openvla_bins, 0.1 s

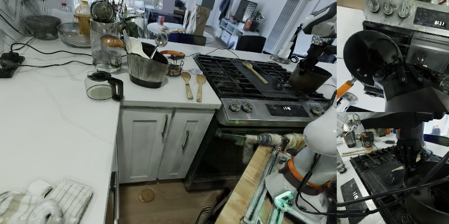R 807 -237 983, -5 77 64, -95 16 -26, 4. Camera 447, 16 -76 -63

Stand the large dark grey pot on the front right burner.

128 128 129 128 128 128 92
